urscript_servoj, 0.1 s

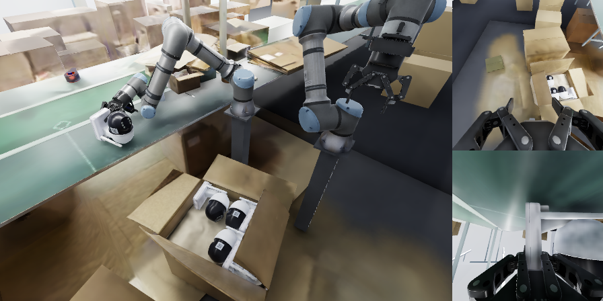R joints -130 -141 -97 35 135 -207, 609 -711 115, 95 14 -29, -19 97 -15, 25. L joints -45 -53 -111 -85 71 41, 373 335 417, 47 0 -88, 1 -100 1, 88. Camera 1049 344 756, -61 -43 -66, -57 82 0
servoj([-2.2711, -2.4687, -1.7009, 0.6037, 2.3647, -3.6142]) # right
rq_move(182) # right
servoj([-0.7887, -0.9285, -1.9409, -1.4861, 1.2380, 0.7093]) # left
rq_move(0) # left

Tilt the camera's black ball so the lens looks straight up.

servoj([-2.2715, -2.4771, -1.6992, 0.6107, 2.3650, -3.6149]) # right
rq_move(255) # right
rq_move(116) # left
